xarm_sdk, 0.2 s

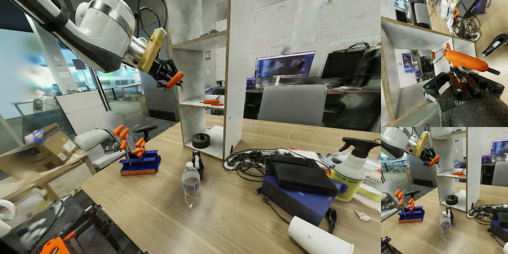R 654 90 445, 72 -36 -59, -57 18 -80, 8. Camera 204 -281 487, 74 54 -41, 56 -83 -8
arm.set_servo_cartesian([653.6, 89.9, 445.0, -126.2, -4.4, -113.4])
arm.set_gripper_position(91)

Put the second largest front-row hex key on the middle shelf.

arm.set_servo_cartesian([719.2, 75.5, 442.1, -125.1, 4.5, -120.3])
arm.set_gripper_position(1)
